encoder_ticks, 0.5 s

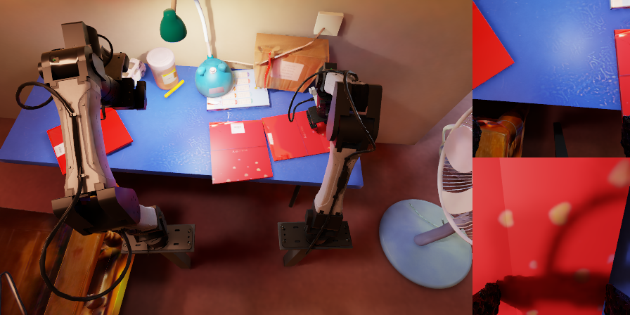R joints -8 119 82 -49 12 -17, 384 -323 23, 3 -22 -97, 14 -96 22, 70. L joints 12 78 98 -85 7 10, 274 271 309, 43 -2 -90, -1 -100 2, 94. Camera -197 2 884, 47 -1 -88, -2 -100 0
1956,3401,2976,1493,2185,1850,70,2182,2933,3160,1083,2123,2167,94

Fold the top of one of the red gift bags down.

2077,3415,2884,1577,2476,1991,59,2182,2933,3160,1083,2123,2167,94
